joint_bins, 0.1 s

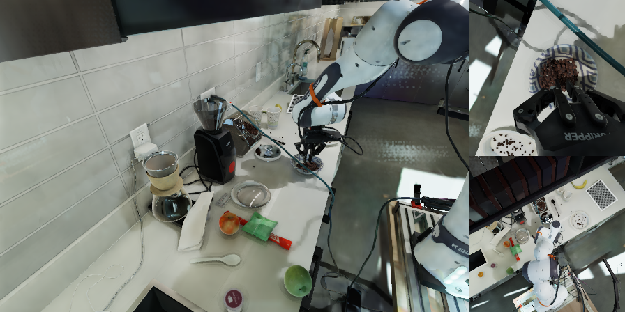R joints -3 27 -32 -127 27 147 8, 443 -318 48, 0 1 -100, 88 47 0, 20. Camera 348 574 640, 39 -74 -55, -90 -44 -3

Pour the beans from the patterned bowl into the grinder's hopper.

119 121 132 124 141 128 108 60
